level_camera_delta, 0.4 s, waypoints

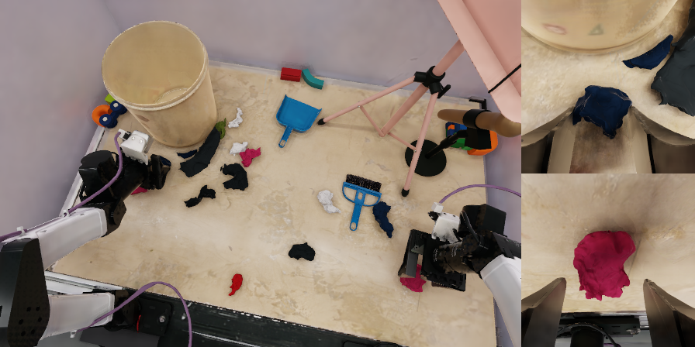R 373 710 -9, 0 100 0, 96 0 -29, 72. L -285 726 279, 31 54 78, 94 -2 -35, 47. Camera 755, 0 94 33, 100 0 0

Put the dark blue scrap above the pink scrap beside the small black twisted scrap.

R486461523504481500491 L499428484509508501496
